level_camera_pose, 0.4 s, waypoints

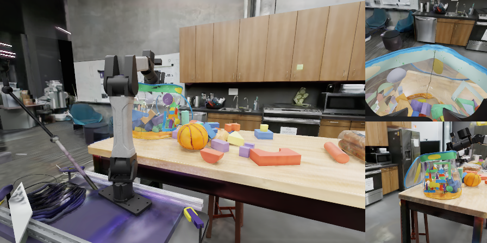R -147 29 1012, 14 38 91, 99 1 -15, 61. Camera 270, 0 19 98, 100 1 0
R463507503514538591599501485061

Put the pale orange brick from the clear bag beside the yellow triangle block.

R461511507510549587599508485061
